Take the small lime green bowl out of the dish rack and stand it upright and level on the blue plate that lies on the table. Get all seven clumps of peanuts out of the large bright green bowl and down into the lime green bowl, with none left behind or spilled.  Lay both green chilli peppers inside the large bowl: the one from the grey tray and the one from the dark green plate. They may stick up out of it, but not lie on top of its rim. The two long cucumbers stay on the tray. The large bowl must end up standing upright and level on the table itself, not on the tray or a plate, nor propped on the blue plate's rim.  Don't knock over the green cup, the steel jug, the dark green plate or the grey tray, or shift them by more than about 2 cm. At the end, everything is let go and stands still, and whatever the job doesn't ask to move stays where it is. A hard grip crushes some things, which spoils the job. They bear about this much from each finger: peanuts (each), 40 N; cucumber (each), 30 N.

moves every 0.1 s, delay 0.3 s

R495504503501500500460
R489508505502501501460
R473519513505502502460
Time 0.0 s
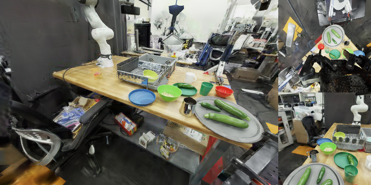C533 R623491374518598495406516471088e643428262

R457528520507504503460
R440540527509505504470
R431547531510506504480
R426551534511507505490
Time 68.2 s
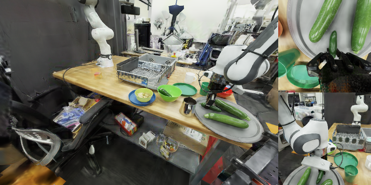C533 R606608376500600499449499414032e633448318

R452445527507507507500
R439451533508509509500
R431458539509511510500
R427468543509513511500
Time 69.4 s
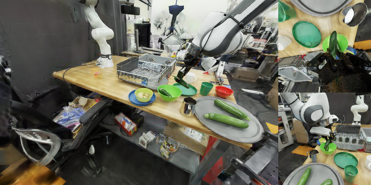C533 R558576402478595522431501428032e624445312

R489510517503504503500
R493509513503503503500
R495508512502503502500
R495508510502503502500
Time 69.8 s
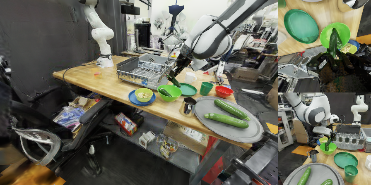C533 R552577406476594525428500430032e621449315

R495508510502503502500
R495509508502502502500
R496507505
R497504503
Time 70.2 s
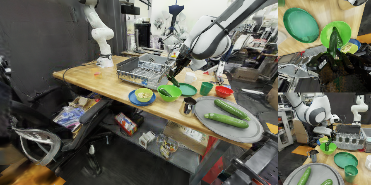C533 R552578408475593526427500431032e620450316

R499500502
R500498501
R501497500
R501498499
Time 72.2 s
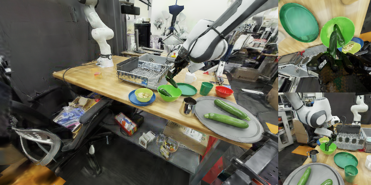C533 R551580409474593528426500432032e618452318

R498544501501511501500
R496544503501508501500
R494537505501505501500
R494529507501503501500
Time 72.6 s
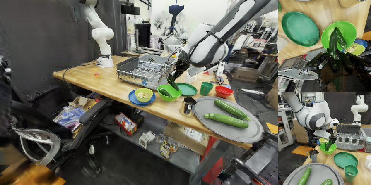C533 R554587408479593529420500440032e615453318

R493521509
R492517511
R491514510
R491513510
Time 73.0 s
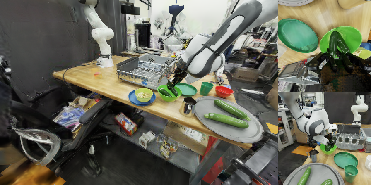C533 R554595406480594529418500443032e611457320

R491511509502500502510
R491510509502500502510
R492510509502500501508
R492510508
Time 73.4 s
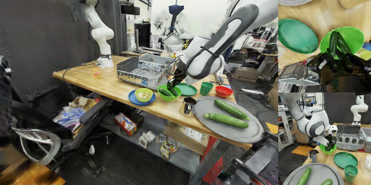C533 R554596407480593529418500443034e611458321

R493510507
R494508505
R497504504
R499501502
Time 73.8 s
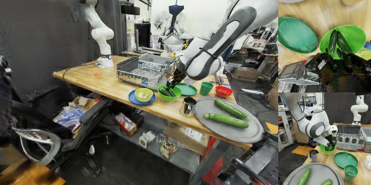C533 R553597408479593530418500443042e610460322

R501498501
R501497499
R501497498
R501498498
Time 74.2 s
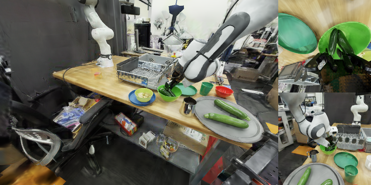C533 R552599410479593531418500443042e609462323

R501498498
R502498498
R502498498
R502498498
R502498498
R501498498
R501498498
R501498497
R502498497
R502499497
R502500497
R501500498
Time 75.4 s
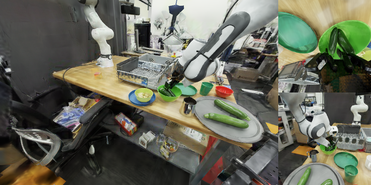C533 R552598410479593531418500443042e609462323

hold
hold
hold
R501494499
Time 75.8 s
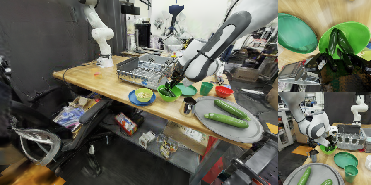C533 R552598409479593531418500443042e609461322

R501487499
R502467497
R503449495
R505432491499500500540
R505421487498500500540
R506426484498500500540
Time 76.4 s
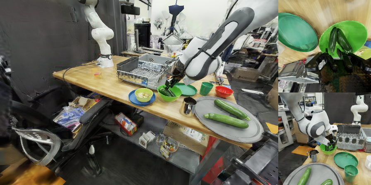C533 R552592410479592532418501443042e611457319

R506436483498500500534
R504456485498500500524
R502472487498500501515
R500488491497500501505
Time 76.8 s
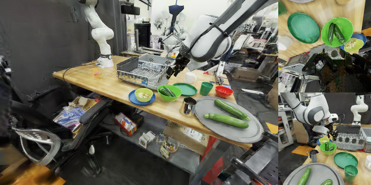C533 R553570408479592533418502443074e616446310

R499497494
R499501497
R498502499
R497501499
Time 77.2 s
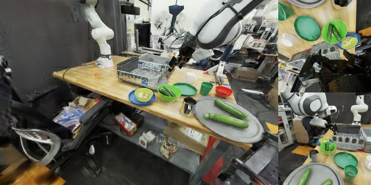C533 R554562405480593532418502443089e619441304

R496501500
R496500500
R497500502
R498500503
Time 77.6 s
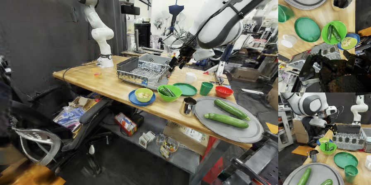C533 R554563405480593531417501444089e620441304

R499500503
R499500503
R498500503
R498500502
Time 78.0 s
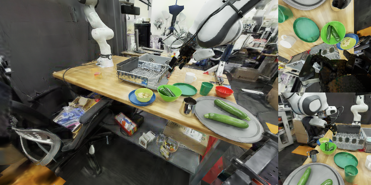C533 R554563404479593530418500443089e620441304

R499501502
R499502501
R499502501
R499502501
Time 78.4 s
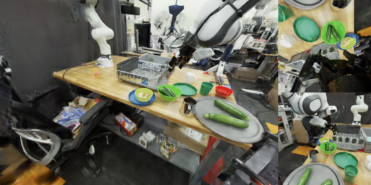C533 R554562405479593530418500443089e620441304

R499502501
R499502501
hold
hold
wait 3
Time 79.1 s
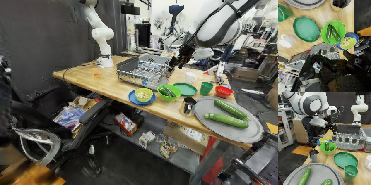C533 R554563405479593530418500443089e620441304

hold
hold
hold
hold
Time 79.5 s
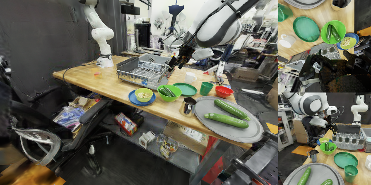C533 R554563405479593530418500443089e620441304

hold
hold
hold
hold
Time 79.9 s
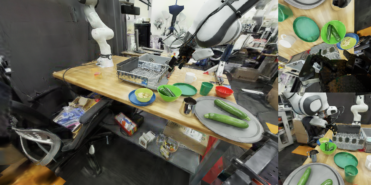C533 R554563405479593530418500443089e620441304

hold
hold
hold
hold
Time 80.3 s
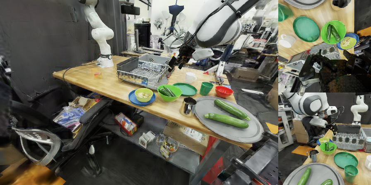C533 R554563405479593530418500443089e620441304

done
